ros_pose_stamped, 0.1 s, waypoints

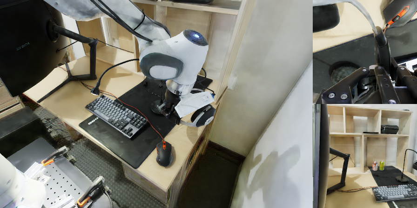R 521 -230 159, 10 21 -97, -92 39 -1, 15. Camera 94 -466 628, 62 44 -65, 58 -82 0
pose: {position: {x: 0.5210, y: -0.2304, z: 0.1587}, orientation: {x: -0.549, y: 0.828, z: 0.063, w: 0.100}}
gripper: {position: 0.0154}

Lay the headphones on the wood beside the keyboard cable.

pose: {position: {x: 0.5193, y: -0.2285, z: 0.1645}, orientation: {x: -0.543, y: 0.831, z: 0.065, w: 0.102}}
gripper: {position: 0.0000}
